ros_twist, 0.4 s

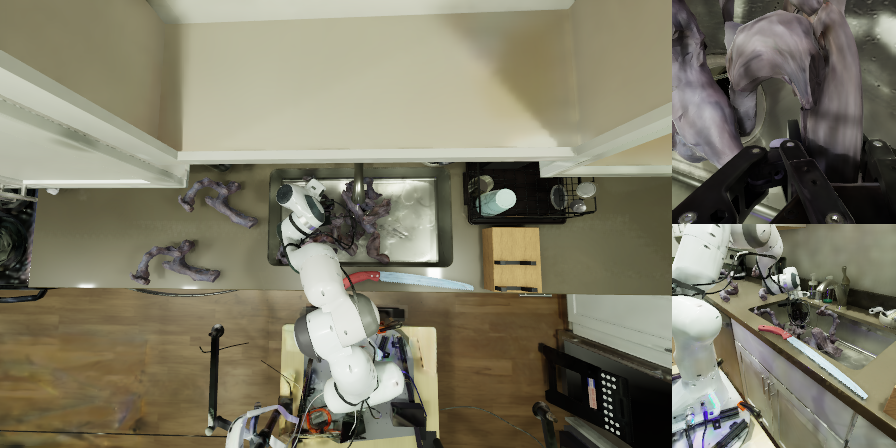R 603 173 -107, 2 -33 -94, -20 92 -33, 35. Camera 420 54 1150, 9 6 -99, 5 -100 -6

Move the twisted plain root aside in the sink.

twist: {linear: {x: -0.025, y: -0.007, z: 0.071}, angular: {x: -0.01, y: 0.04, z: 0.03}}
gripper: {position: 0.070}
